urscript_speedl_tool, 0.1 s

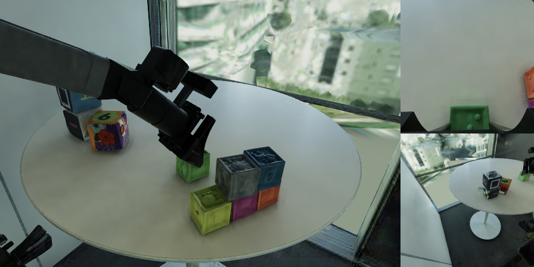R -13 331 481, 58 69 42, 59 0 -81, 46. Camera 374, 1 49 87, 100 -2 0

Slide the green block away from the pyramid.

speedl(in_tool([-0.005, 0.002, -0.002, 0.00, 0.00, 0.00]), a=5)
rq_move(139)
